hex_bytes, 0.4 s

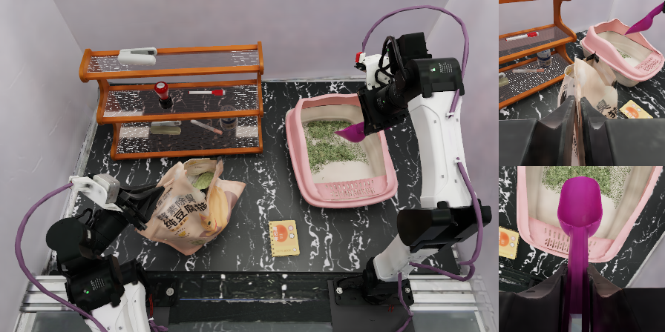R 281 636 483, -15 90 41, 92 -2 39, 21. L -204 636 324, 58 -5 81, 80 -13 -58, 8. Camera 934, -1 86 51, 100 1 0

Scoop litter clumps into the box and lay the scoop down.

7FB7F67FF800800800FFF7CC7AC792863848821FFF
